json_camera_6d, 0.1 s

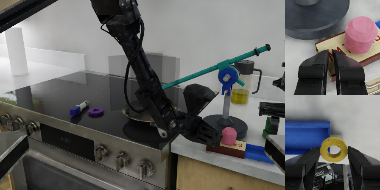R 376 135 672, 0 95 32, 92 13 -38, 36. L 204 124 745, 71 26 66, 61 26 -75, 5. Camera 397, 0 -94 -33
{"right": {"position": [0.376, 0.135, 0.672], "rotation": [0.403, -0.289, 0.868, 0.915, 0.130, -0.382], "gripper": 0.036}, "left": {"position": [0.204, 0.124, 0.745], "rotation": [0.361, -0.932, -0.024, 0.611, 0.256, -0.750], "gripper": 0.005}}

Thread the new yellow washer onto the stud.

{"right": {"position": [0.411, 0.138, 0.657], "rotation": [0.410, -0.294, 0.863, 0.912, 0.134, -0.388], "gripper": 0.023}, "left": {"position": [0.203, 0.127, 0.744], "rotation": [0.374, -0.927, -0.017, 0.605, 0.258, -0.753], "gripper": 0.005}}
